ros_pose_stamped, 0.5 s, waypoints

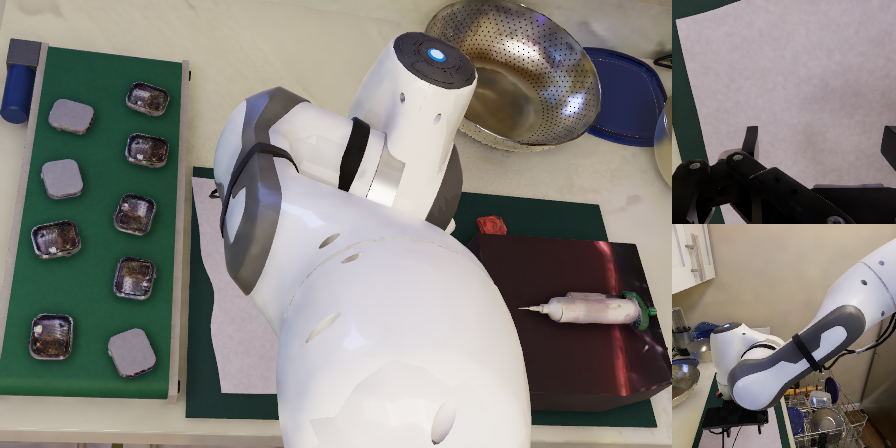R 547 -257 75, -2 5 -100, 98 -19 -3, 87. Camera 145 -9 859, 49 -30 -82, -16 -96 25
pose: {position: {x: 0.5472, y: -0.2571, z: 0.0747}, orientation: {x: -0.770, y: -0.638, z: -0.008, w: 0.025}}
gripper: {position: 0.0871}

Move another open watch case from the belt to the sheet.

pose: {position: {x: 0.5536, y: -0.0970, z: 0.0774}, orientation: {x: -0.782, y: -0.623, z: -0.003, w: -0.001}}
gripper: {position: 0.0876}
